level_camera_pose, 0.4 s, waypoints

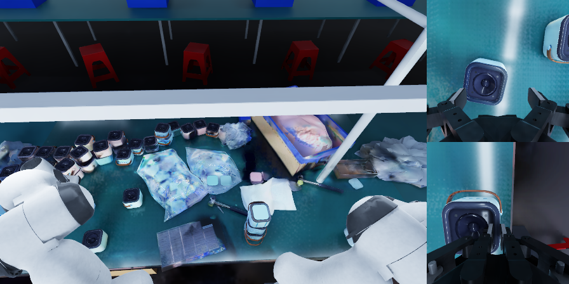R 693 987 285, 0 100 0, 2 0 -100, 9. L -654 973 445, 0 100 0, 18 0 -98, 85. Camera 1114, 1 76 65, 100 -1 0
R673747321500600500502500400009 L337743361500600500518500402085

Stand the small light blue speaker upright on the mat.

R675753321500600500506500400000 L337743361500600500519500402085
